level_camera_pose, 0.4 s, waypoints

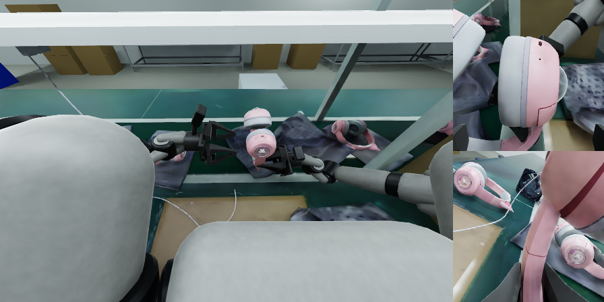R 113 384 308, -99 -2 -15, -12 -46 88, 13. L 16 287 308, 100 5 0, 0 -2 -100, 79. Base. Camera 552, 0 72 69, 100 0 0
R528596327401498485488454588013 L504572327600505500500498400079 B500500500

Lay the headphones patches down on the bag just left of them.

R528596327401498485487453588000 L523573326600505499499500400080
